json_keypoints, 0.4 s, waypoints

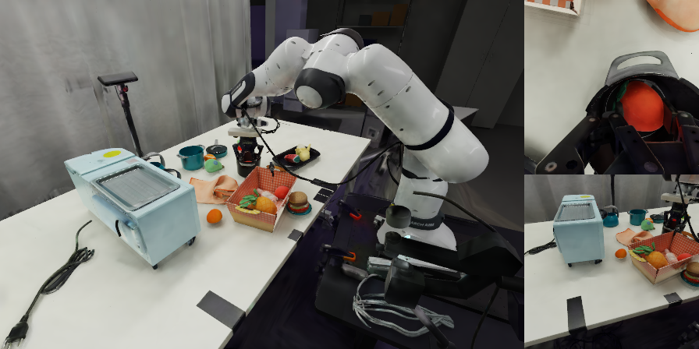R 630 -176 55, -6 19 -98, 97 24 -2, 43. Camera 163 689 598, 36 -78 -52, -91 -42 0
{"arm": {"points": [637.5, -199.4, 172.1, 599.2, -183.6, 55.1, 660.6, -168.7, 54.1]}}

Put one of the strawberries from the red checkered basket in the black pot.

{"arm": {"points": [637.1, -199.5, 173.3, 592.5, -185.3, 56.1, 668.6, -166.4, 55.6]}}
